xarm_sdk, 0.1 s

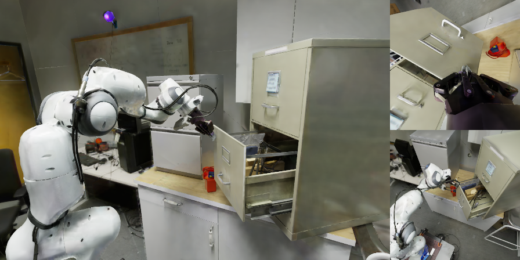R 648 -100 384, 37 -53 -76, 40 83 -38, 0. Camera -192 -533 662, 82 52 -25, 53 -85 -3
arm.set_servo_cartesian([647.8, -100.4, 383.7, -153.5, 31.4, 168.6])
arm.set_gripper_position(4)

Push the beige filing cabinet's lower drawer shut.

arm.set_servo_cartesian([688.3, -145.8, 386.4, -150.3, 31.5, 170.4])
arm.set_gripper_position(3)
